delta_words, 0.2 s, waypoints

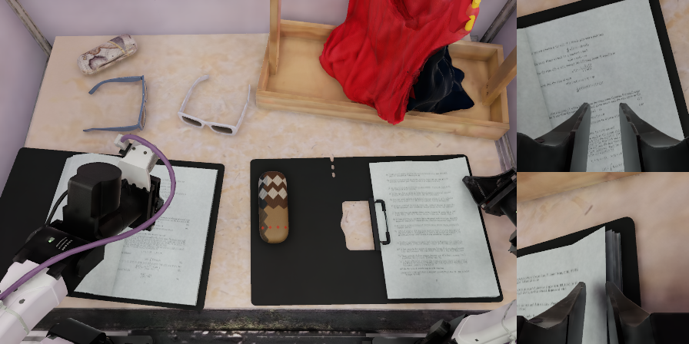R 436 799 339, -21 34 91, 85 52 0, 18. L -222 717 273, 27 66 70, 93 0 -36, 25. Camera 841, -3 91 42, 100 3 0

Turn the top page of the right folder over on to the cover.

R left 11 up 5 away 2 tipnear 6 ccw 3 tipleft 2 open 1 L tipaway 0 close 1
